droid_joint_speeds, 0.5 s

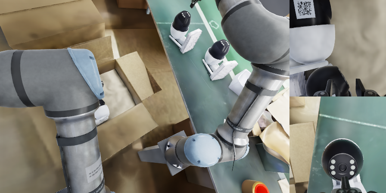R joints -107 -126 -55 -90 90 -19, 665 -626 235, 0 0 -100, 2 -100 0, 0. L joints -101 -145 -105 -20 78 -10, 531 -25 -225, -5 -21 -98, -3 -98 21, 38. Camera 123 54 727, 25 -36 -90, -41 -88 24

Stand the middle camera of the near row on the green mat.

[0.00, 0.00, 0.00, 0.00, 0.00, 0.00, 1.00, 0.19, 0.06, -0.26, -0.25, 0.16, -0.03, 0.57]
